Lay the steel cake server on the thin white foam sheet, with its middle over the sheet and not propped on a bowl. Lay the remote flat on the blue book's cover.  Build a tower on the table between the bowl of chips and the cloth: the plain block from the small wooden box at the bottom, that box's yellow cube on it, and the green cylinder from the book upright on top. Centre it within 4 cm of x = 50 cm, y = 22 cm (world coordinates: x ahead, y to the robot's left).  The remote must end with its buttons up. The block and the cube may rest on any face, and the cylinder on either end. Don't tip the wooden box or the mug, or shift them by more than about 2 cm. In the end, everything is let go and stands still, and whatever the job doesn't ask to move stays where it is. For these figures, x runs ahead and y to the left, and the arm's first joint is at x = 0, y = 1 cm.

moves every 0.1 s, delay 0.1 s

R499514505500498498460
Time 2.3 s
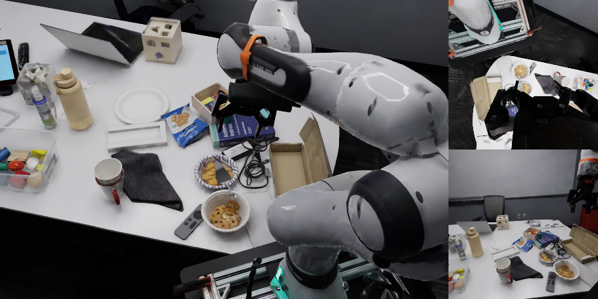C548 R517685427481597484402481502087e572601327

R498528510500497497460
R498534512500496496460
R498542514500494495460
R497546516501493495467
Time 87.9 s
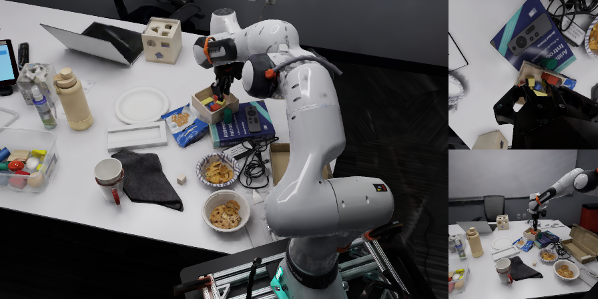C548 R510762548501600497449498414041e546652445

R498516510503499501500
R498516510503499501500
R498516510503499501500
R497513510503499501500
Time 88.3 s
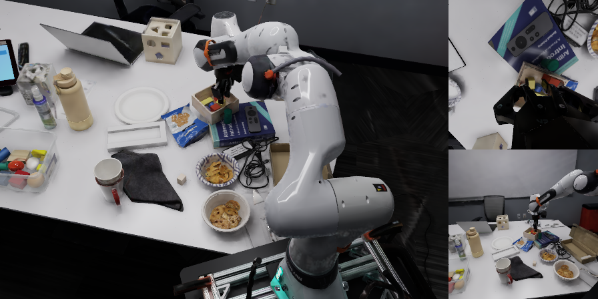C548 R510765547501600497449498414041e546653445

R497510511503499501500
R497508511503499501500
R497507511504499501500
R497506512504499501500
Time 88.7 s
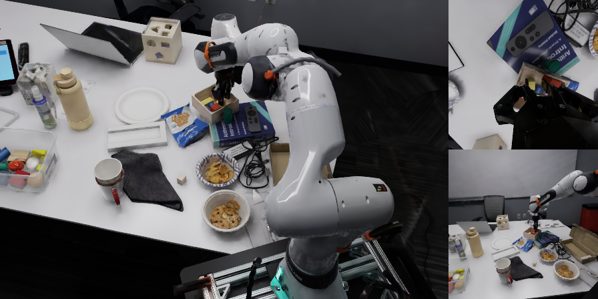C548 R510766547501600496449498414041e546654446

R497507511503499501500
R497506508
R498505507
R498503505
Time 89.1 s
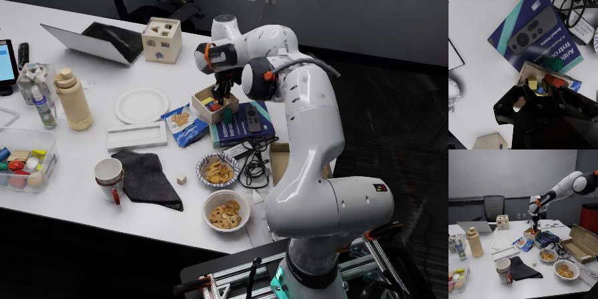C548 R510767549500600498449499414041e546655446

R499501504
R500499502
hold
R501498499
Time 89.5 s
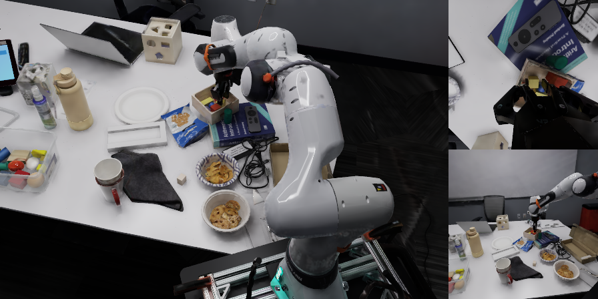C548 R509768550500600500450500414041e546657446

R501499498
R501500498
R501500497
R501500497
R501500497
R501500497
R501500497
R501500497
R501500497
R501499497
R501499498
R501499498
R501498499
R501498499
R500501499
R500504500
R500505500
R500507500
R500510501
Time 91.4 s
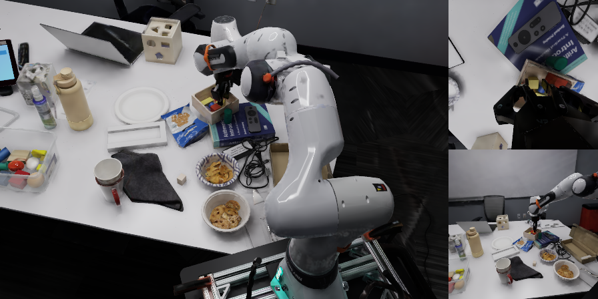C548 R509768550501600499450499414041e545657446

R500510502
R500509502
R499506504
R499504505
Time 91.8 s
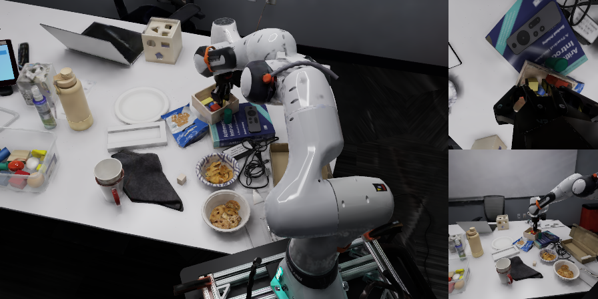C548 R510770549501600498450499413041e545658446

R499503505
R499503505
R499503505
R499503505
R499502505
R499502504
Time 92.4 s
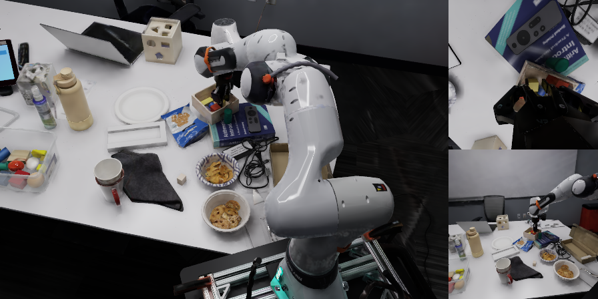C548 R510771549501600498450499414041e545659446

R498501503
R498500502
R498500502
R498500501
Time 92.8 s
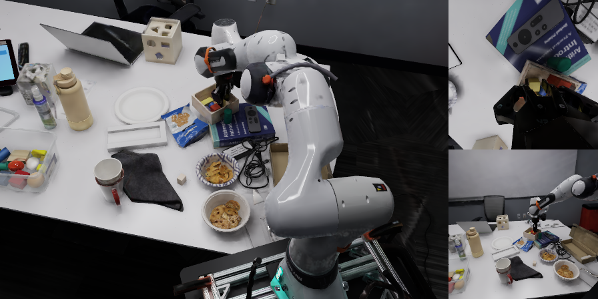C548 R510771550500600499449499414041e545660446

hold
hold
hold
hold
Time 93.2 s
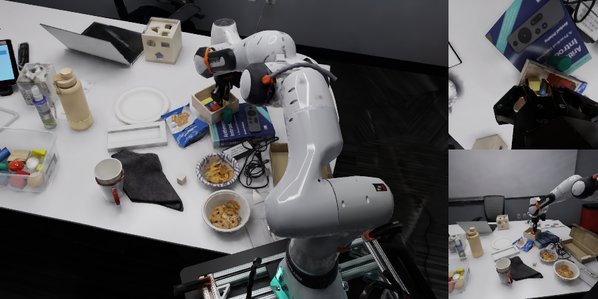C548 R509771550500600499450500414041e545660446

hold
hold
R501500500500500500460
R501500500500500500460
R501500500500500500462
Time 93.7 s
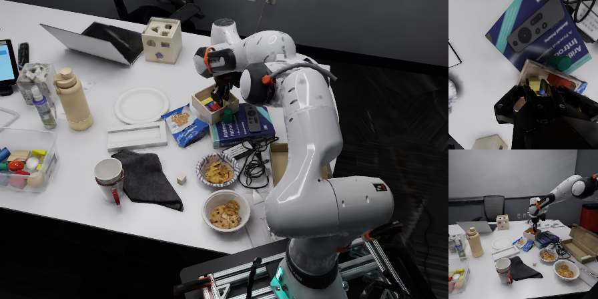C548 R509771550500600499450500414034e545660446

R501500500500500500471
R501500500500500500472
R501500500500500500472
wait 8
R502495498
R504490496499500500490
R505482495
R505474494
R504463492
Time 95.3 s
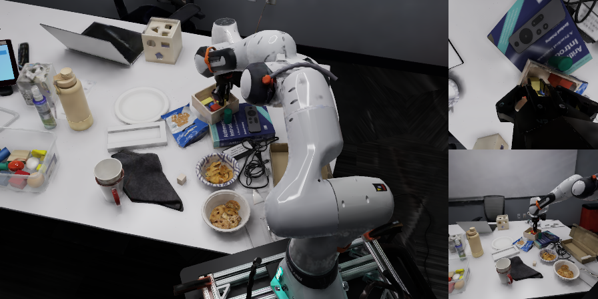C548 R510770551500600500449500414029e546659446

R503456489
R500447481497499499490
R497441473496499499490
R490453459495499500490
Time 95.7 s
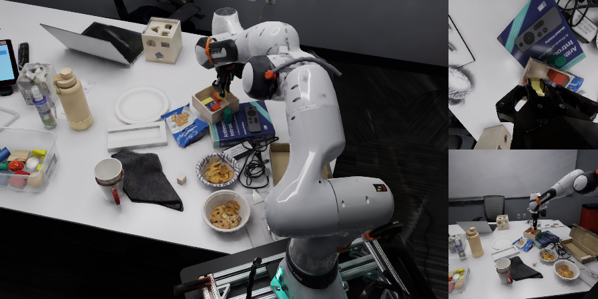C548 R510759553501600503450503414029e546652445

R483467447495500500490
R480481438495500500490
R478490435496501501490
R478493436
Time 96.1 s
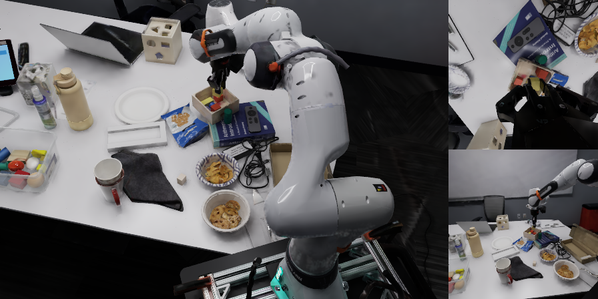C548 R505751544501600501450501413029e546640441

R479493437
R486492450
R485490451
R483490451
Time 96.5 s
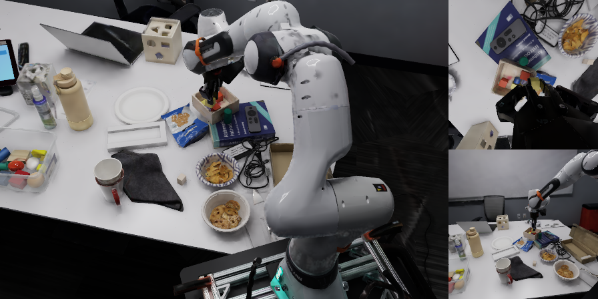C548 R499752531500600499450499413029e546631437

R480490447
R484491456
R483490454
R483490453
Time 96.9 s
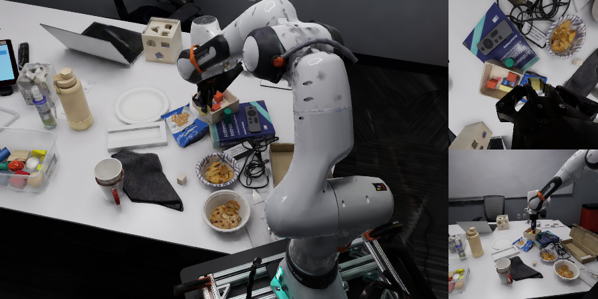C548 R494751520500600499450499413029e544625433

R480490448
R484490457
R484490455
R483490454
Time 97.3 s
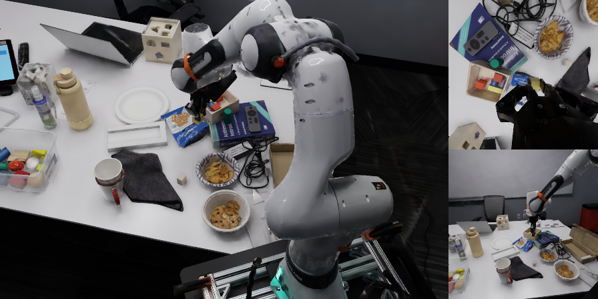C548 R489751510500600498450499413029e543620429

R480490450
R485490458
R484490457
R484490456
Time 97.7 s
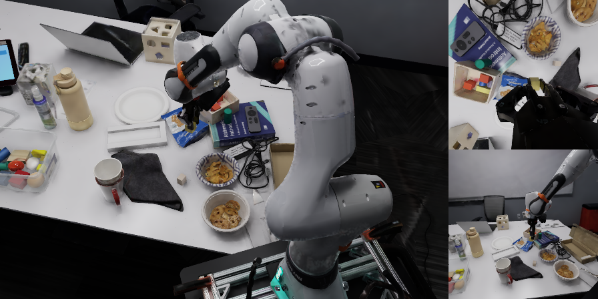C548 R483751499500600498450499413029e541617425

R481490451
R486490459
R486493458
R486496456502500499490
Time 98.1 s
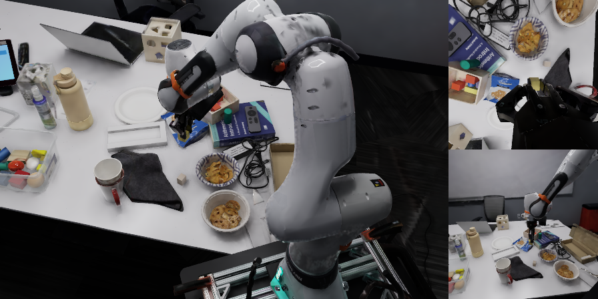C548 R478751489500600498450498413029e539614421

R484499452
R488498461
R495508466
R501518471
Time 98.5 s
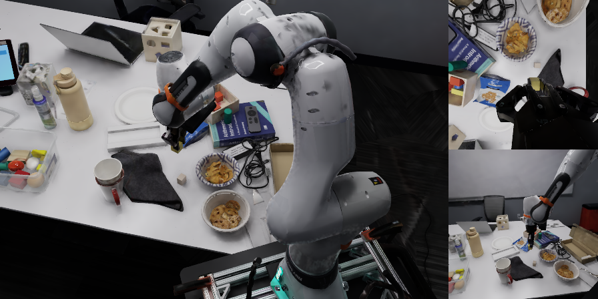C548 R473754478500600499450499413029e536612418

R505527473
R504522479
R503524484
R503523489
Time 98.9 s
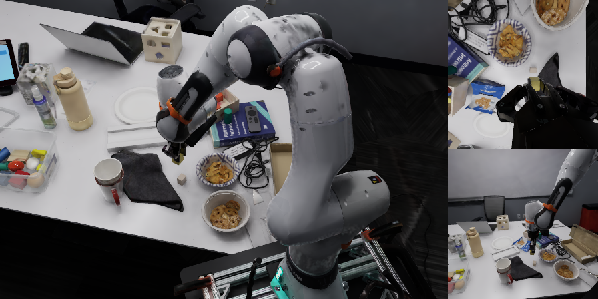C548 R474761472501600499450499413029e535613419

R503522491
R503521491
R502516492
R501512493
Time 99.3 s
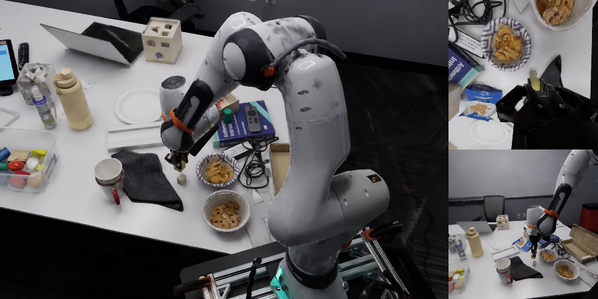C548 R475768470501600499450500414029e533616421

R500509494
R500507494
R500507494
R500507494
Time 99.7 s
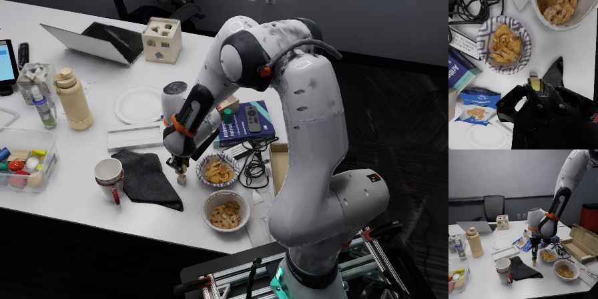C548 R476772469501600499450499414029e532618422

R500507493
R500505494
R499502495
R499499496
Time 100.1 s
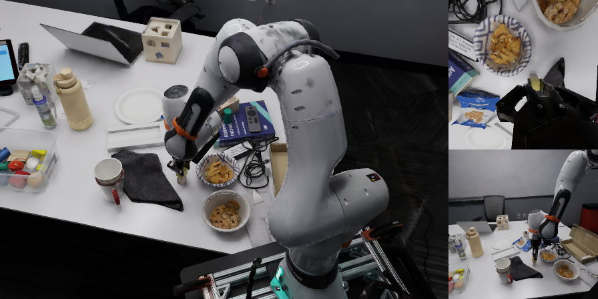C548 R476774468501600499450500414029e531620423

R499498496
R498497496
R498497496
R499497496
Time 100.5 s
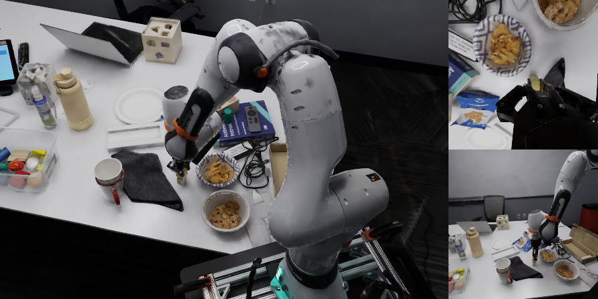C548 R476774468501600499450500414029e531620423

R500497497
R501497498
R502497499
R502497500
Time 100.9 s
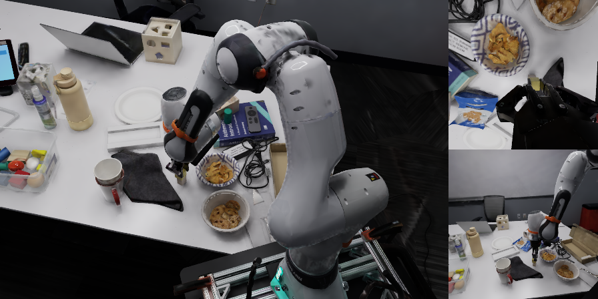C548 R476775467501600500450500413029e530620423

R502497500
R501498500
hold
hold
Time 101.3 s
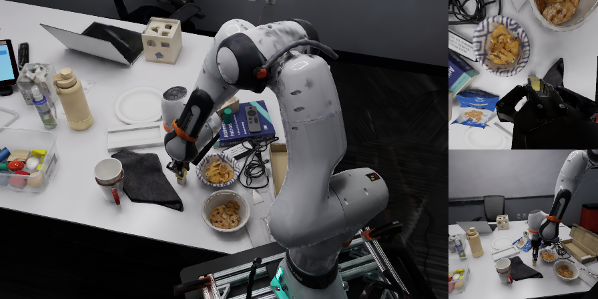C548 R476774467501600500450500413029e530619422

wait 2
R499502500
R499504500
R499506501
R499508501
R499508501
R498508501
R498508501
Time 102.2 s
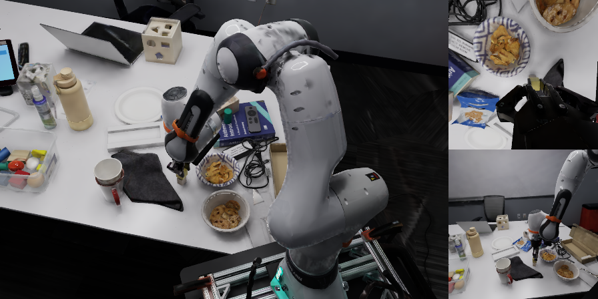C548 R477774467501600500450501413029e530619422

R497507501
R497507501
R497507501
R497506501
R497505502
R497502503
